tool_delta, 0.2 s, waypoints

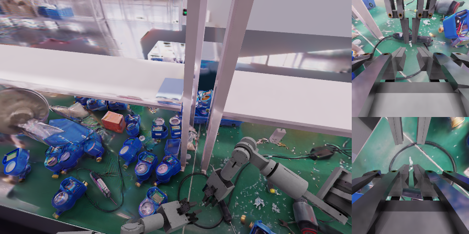R 150 841 278, -23 97 -12, -46 0 89, 8. L 96 829 246, 67 64 37, 48 1 -88, 24. Base. Camera 954, 0 71 71, 100 -1 0

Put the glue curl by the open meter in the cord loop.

R503499500500500499498 L501502502500500499499 B500500500
